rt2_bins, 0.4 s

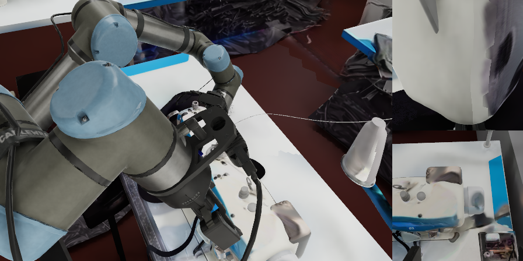R 382 -358 424, 49 -1 -87, -2 -100 0, 88. L 532 85 34, -72 -61 -31, -65 76 0, 11. Camera 213 -643 921, 29 65 -70, 91 -40 0

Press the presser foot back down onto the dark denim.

0 128 128 128 128 128 128 0 128 128 124 128 128 128 254
